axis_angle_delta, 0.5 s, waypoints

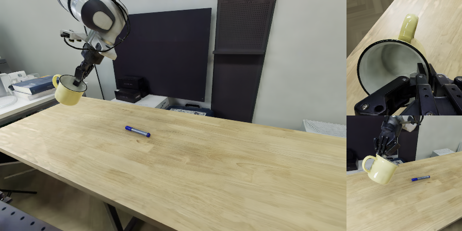R 569 272 205, -33 57 -75, 90 44 -6, 9. Camera 81 -334 393, 81 33 -48, 34 -94 -6

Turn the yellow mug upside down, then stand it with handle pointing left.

position: 1.7 1.1 -10.8; rotation: -0.97 -0.23 -0.11 41.7; gripper: 0.0
